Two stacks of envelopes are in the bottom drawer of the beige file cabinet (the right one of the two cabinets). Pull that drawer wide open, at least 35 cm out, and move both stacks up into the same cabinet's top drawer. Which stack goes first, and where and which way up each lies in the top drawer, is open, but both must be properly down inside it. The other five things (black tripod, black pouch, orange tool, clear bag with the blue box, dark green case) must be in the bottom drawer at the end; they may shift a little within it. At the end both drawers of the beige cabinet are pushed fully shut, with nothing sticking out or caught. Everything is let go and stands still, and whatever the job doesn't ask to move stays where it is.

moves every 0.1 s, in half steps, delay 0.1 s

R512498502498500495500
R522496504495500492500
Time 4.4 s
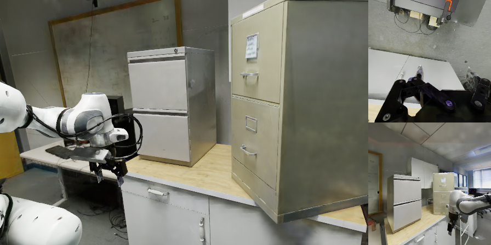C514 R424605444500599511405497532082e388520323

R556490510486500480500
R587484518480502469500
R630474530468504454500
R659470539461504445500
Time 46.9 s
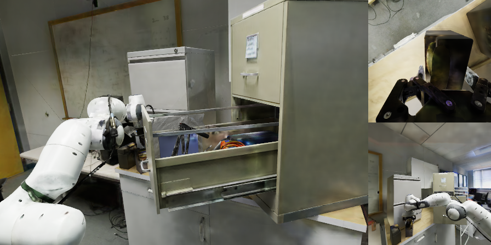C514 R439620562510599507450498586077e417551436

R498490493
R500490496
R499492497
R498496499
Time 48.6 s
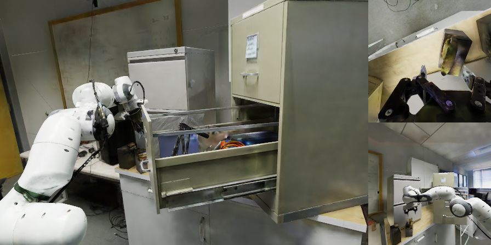C514 R438591550529596500441518578070e411540430

R496408323453470444486
R499416316450468445492
R501420310449468442486
R503424306447468442492
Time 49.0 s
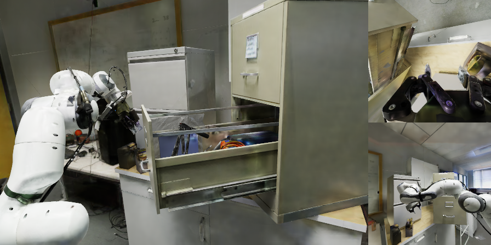C514 R436576527556582484440552561054e403527419

R507424306449466438491
R509426307448464435500
R517426308448464433500
R521426309450464430500
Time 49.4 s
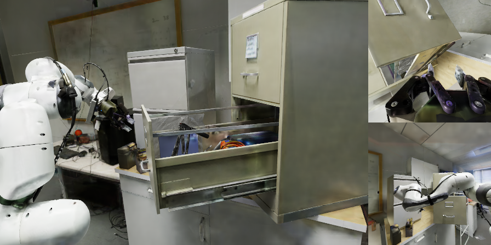C514 R435563502580554475455582534044e398516402

R535434327455468434500
R549440343461470438500
R566458375472476451500
R579470404478480462500
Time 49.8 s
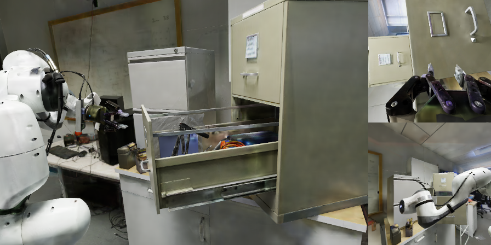C514 R438551478595519476482598509044e399509385

R585484434487486478500
R592494456492488488500
R579504477495490496500
R564508490497490501500
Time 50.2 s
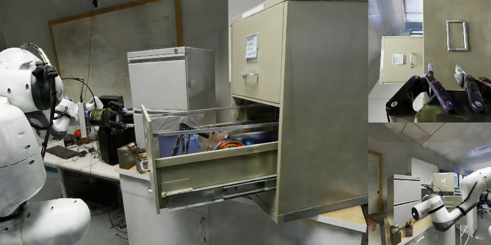C514 R449548468598505478495600502044e402507374

R539510498499490502500
R522508504499490502500
R512508507499490502500
R510508508499490502500
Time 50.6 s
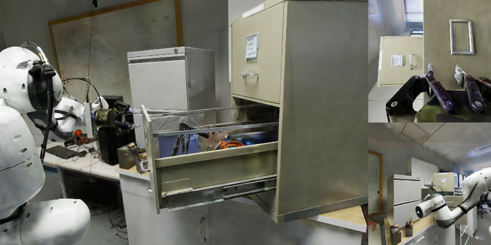C514 R454548466598505478495600501044e404506371

R511508506499490502500
R511508506499490502500
R509506504500492500500
R508502501
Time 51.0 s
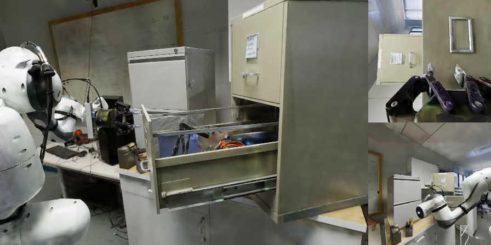C514 R455548467598505481495600501044e404506370

R504500500
hold
hold
hold
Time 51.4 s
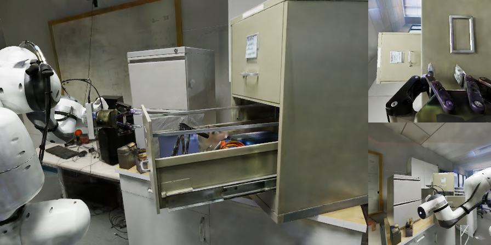C514 R456549467598505483495600501044e405506368

hold
R507500505
R517500506
R541502511
R560502516
R597502526
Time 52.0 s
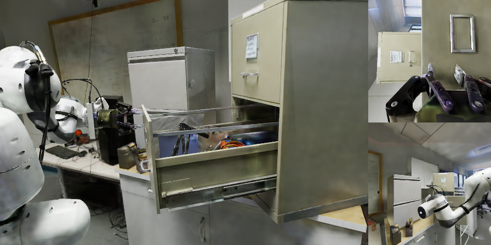C514 R457548467599505483495600501044e405506368

R630502534
R656502540
R668502542
R668502542
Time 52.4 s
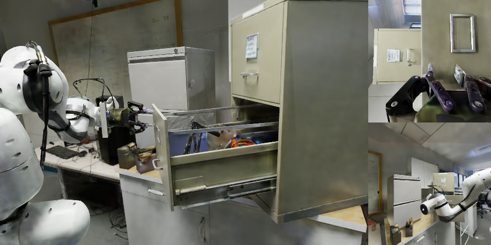C514 R470548471599505485495600501044e406506368

R664502541497506501500
R658502541499508502500
R652502538500508500500
R649502537500508500500
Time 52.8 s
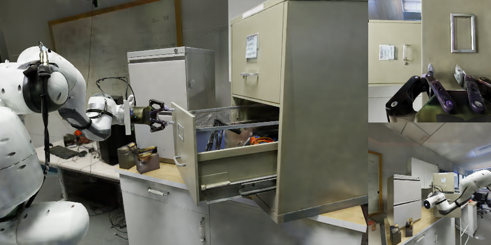C514 R491548476599506486495600501044e409507372

R647502536500508500500
R644502537500508500500
R642502537501508498500
R640502536499508497500
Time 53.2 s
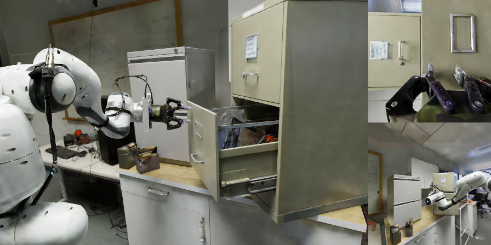C514 R507548480599506486494600501044e411508379

R638502535499508497500
R635502534499508497500
R631502533501508498500
R628502534501506498500
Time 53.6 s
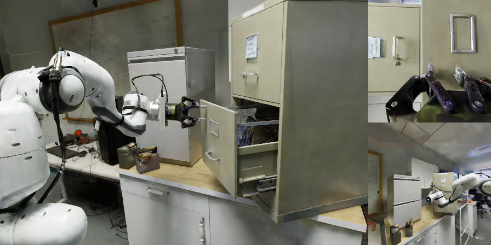C514 R523548484599506486494600500044e414510386

R625502532501506498500
R623502532499506497500
R621502531500506496500
R617502529501506496500
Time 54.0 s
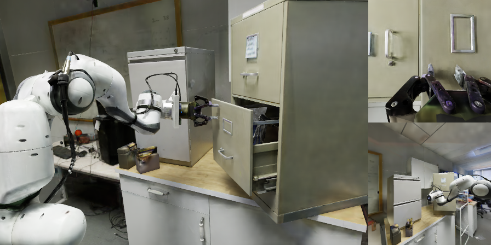C514 R536548487599507485493600500044e418513394

R615504529501506496500
R609504528501506498500
R605504527501506498500
R593504525503506499500
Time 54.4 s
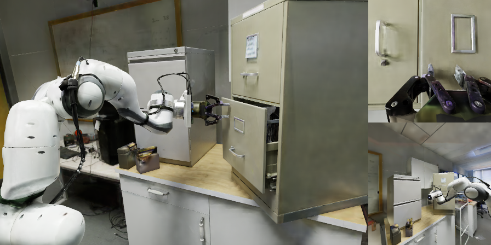C514 R548548490599506486494600499044e422517400

R583504523503506499500
R570504518504506500500
R560504516504506500500
R550504515504506500500
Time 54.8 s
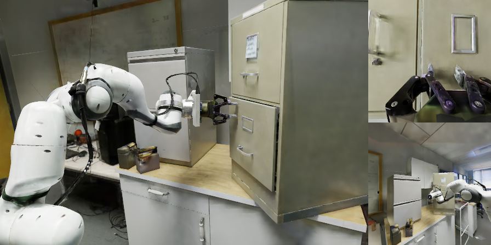C514 R556548492599505485495600499044e425520405

R544504513504506501500
R541504511504506501500
R541504511
R541504511
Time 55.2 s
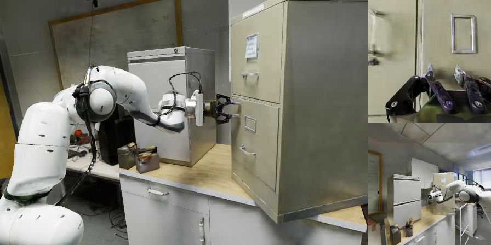C514 R559548493599505484495600499044e427522407

R541504511
R539504510
R537504510
R537504510
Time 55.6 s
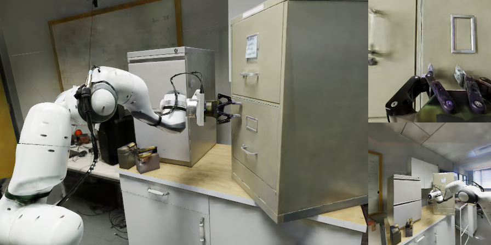C514 R560548493599506484494600500044e428522408

R537504510
R537504510
R537504510
R537504510
R537504510
R537504510
R537504510
R527504508
R516502504
R488488493
R460476483
R434442464503502499505
R412416450501502498505
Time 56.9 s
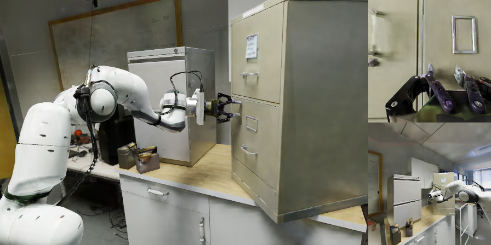C514 R559546492599505484495600500044e427521406

R413394437500502500507
R424384429
R454382425
R479384426
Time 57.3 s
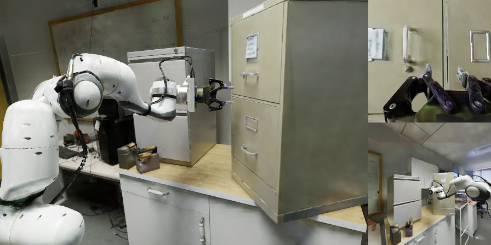C514 R551529485599504484496600500052e422514396

R510404435
R535424447
R555456467
R566476484
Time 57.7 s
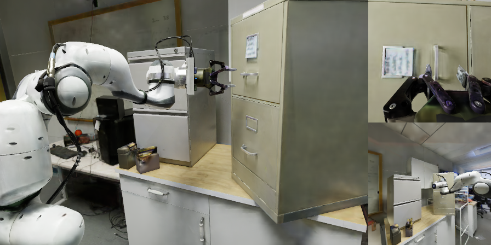C514 R552512474599504483496600499052e420511386

R558496500
R549506512
R532510523505502504500
R518512526505502504500
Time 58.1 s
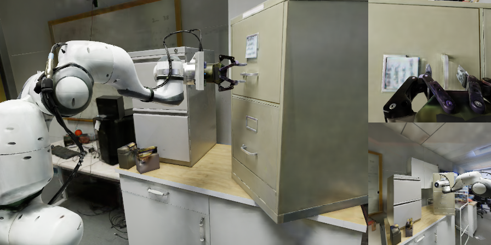C514 R560509469599504484496600499052e422511386

R510510525506502502460
R506508524506502502460
R505508521506502502460
R506508519505502504460
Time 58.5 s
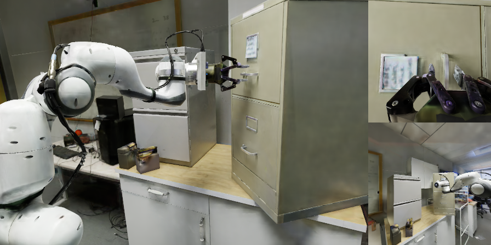C514 R562509470599504484496600499036e423512388

R504508517504502501468
R504506512502502501477
R502502507500502500486
R502500505500502500489
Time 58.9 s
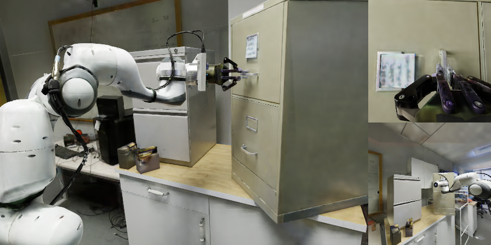C514 R562510472598505483495600500010e423512390

R502500505500502500489
R502500505500500500489
R502498505
R502498505
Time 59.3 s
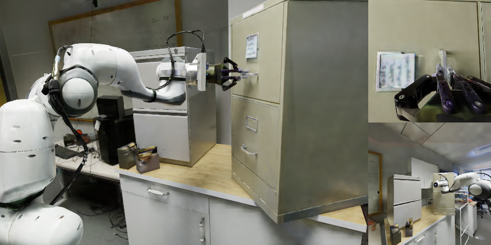C514 R562510472598506483494600501010e423512389

R502498505
R502500505
R493498502
R485498501
R460500493
R434500488
R393500477
R352500467
R311500456
R286500451
R270500447
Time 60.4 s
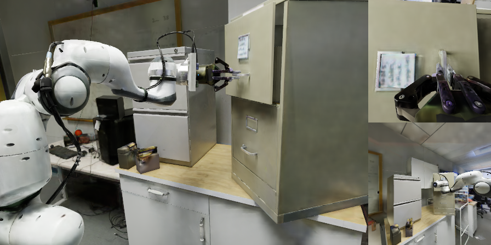C514 R551510469598506480494600499010e419510383

R266498446503494497490
R266498446504492495490
R270498447504492495490
R272498448503490493490
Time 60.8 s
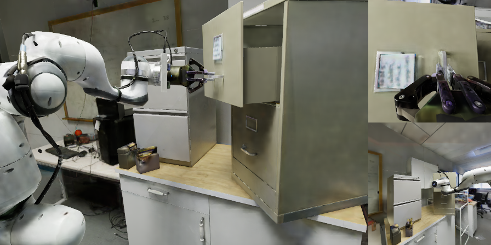C514 R525510463597508479492600499010e411507367

R274498448505490493490
R275498449505490493490
R277498450505492493490
R279498451505492493490
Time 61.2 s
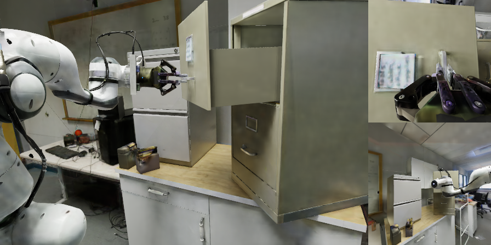C514 R499510456597508479492600499010e406507354

R283498452505492493490
R285498453505490493490
R289496454505490493490
R299496456505490493490
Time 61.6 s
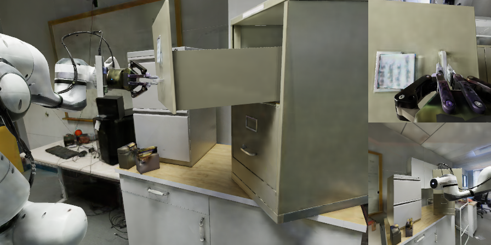C514 R473510450597508478492600499010e402508346

R308496459505490493490
R334496465505490493490
R355496471505492491490
R390496480505492491490
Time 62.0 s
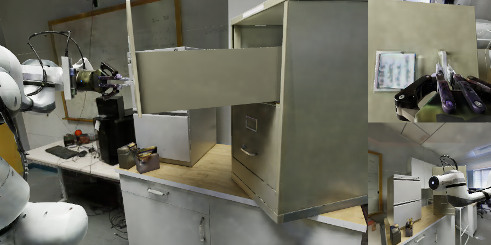C514 R450510444598508480492600499010e400510342

R416496485505494493490
R441496493507494494490
R456498496507494494490
R465498497507494494490
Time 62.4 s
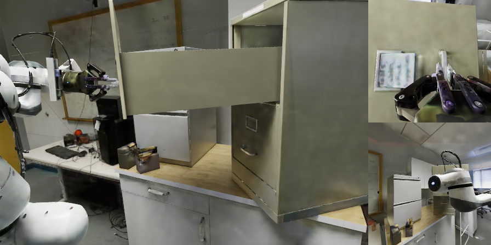C514 R442510442598507480492600498010e398510341

R465498497507494494490
R465498497507494494490
R465498497507494494490
R465498497507494494490
R465498497507494494490
R465498497507494494533
R465498497507494494533
R465498497507494494533
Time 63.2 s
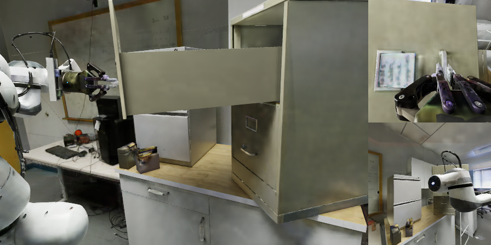C514 R441510442598507481493600498014e398510341

R477496493507498494525
R492496486506502496516
R502498484505504498508
R505498487
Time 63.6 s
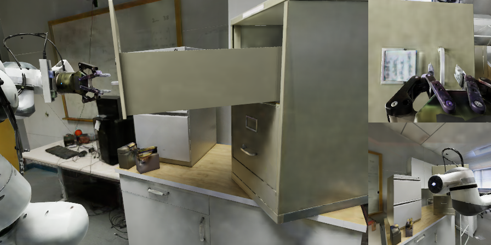C514 R437510443599506484494600500043e399510341

R506498489
R505498493
R504500495
R504500495
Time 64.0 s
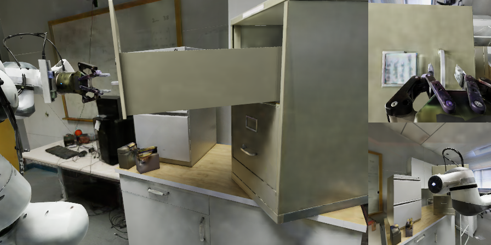C514 R437510442598506483495600501044e399510341

R503500497
R503500497
R490500498
R477498500499500497500
R444498502
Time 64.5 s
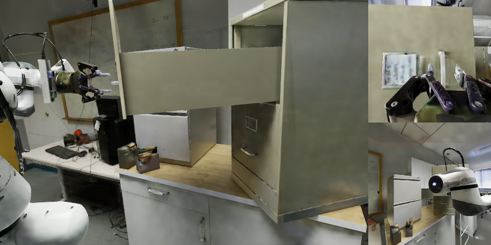C514 R437510441598505483495600501044e398510340

R413500503499498502500
R403512523501494515500
R406524546501490530500
R423544580505484555500
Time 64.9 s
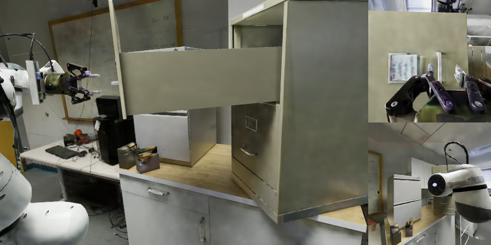C514 R427511441599507486493600501044e397510342

R434560607506482575500
R449576641510484592507
R462582661513488601507
R477588679516496604512
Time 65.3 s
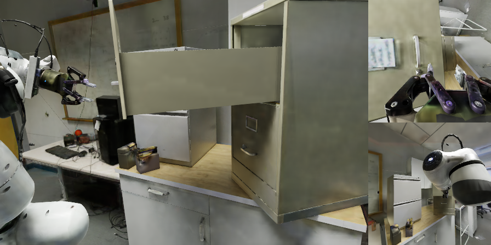C514 R418521452591542495458591502048e398508349

R485588691517504603506
R492588696520516595512
R497586700521524587507
R501586699521532574512
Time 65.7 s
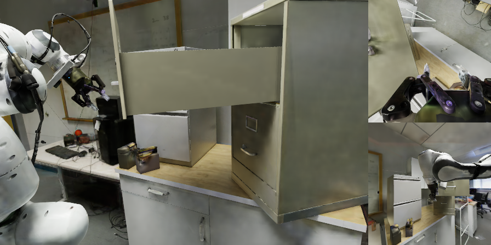C514 R416535476558581500419558510061e401507364

R506584699520538565506
R510586699521542553512
R515586698519546546506
R520588696520550533506
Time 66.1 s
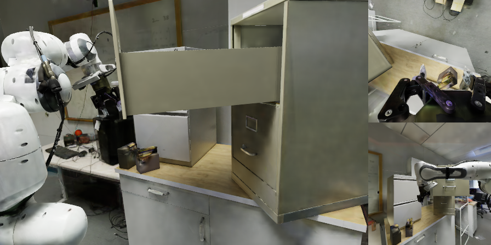C514 R418549501529596501409527531074e405509384

R525590693521554525500
R530594691522556515500
R536598687522556509500
R546606678524556505500
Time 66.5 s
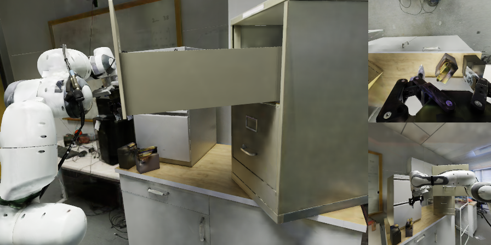C514 R423563526519598505419513557077e408517405

R553612672525556501500
R560620653524552498500
R562626637522548498500
R549622602516536497500
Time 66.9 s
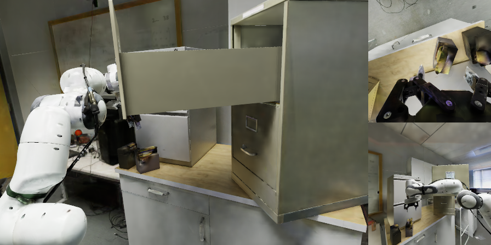C514 R430581548519598510438504578077e411529421

R538618574512524496500
R523590547506512496500
R513564526503504497500
R509534516
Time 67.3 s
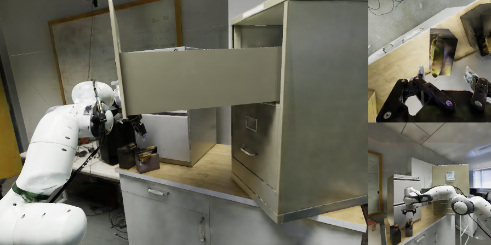C514 R435598557520597512448500585077e412538428

R507516509
R508508507
R508508507
R509508505
R509508505
R507508505
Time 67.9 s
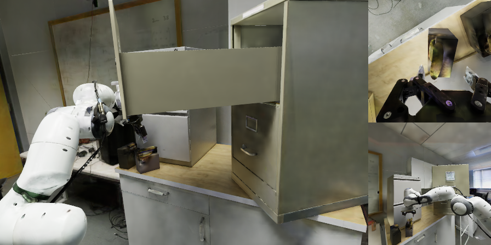C514 R436600558520597513448500585077e412539429

R505508504
R503506503
hold
hold
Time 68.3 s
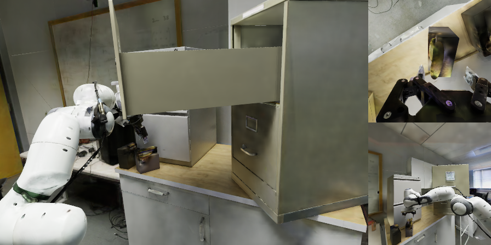C514 R436601559521597513448500585077e412539429

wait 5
R502506501
R501516503
R503540510496500505500
R505562515495500509500
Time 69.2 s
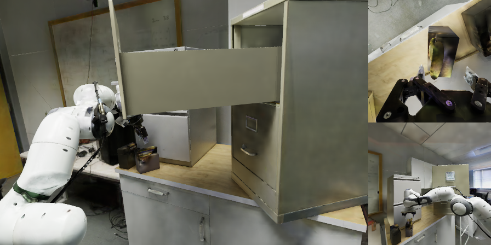C514 R437602559522597513448500585077e412540430

R504572517495500509500
R504572517496500509500
R501560515499500508500
R500546511501500509500
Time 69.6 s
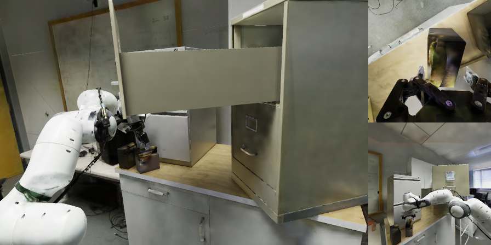C514 R437612560521597510448503586077e413544433

R497536507501500509500
R496532505501500509500
R495530502501500509500
R496530500501500509500
